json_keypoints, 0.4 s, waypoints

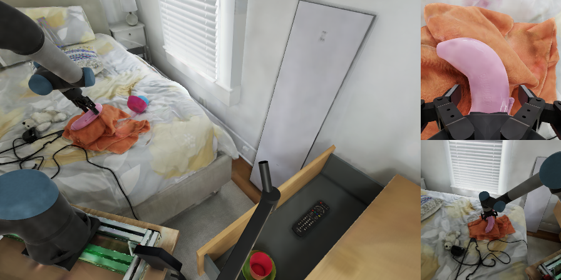R 576 340 110, 16 -29 -94, -26 -93 24, 80. Camera -171 -470 752, 72 19 -67, 25 -97 0
{"arm": {"points": [556.2, 374.9, 223.5, 589.1, 386.4, 98.3, 562.9, 293.1, 122.7]}}

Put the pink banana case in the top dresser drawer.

{"arm": {"points": [556.1, 374.0, 223.5, 588.5, 385.3, 98.1, 562.2, 291.9, 122.8]}}
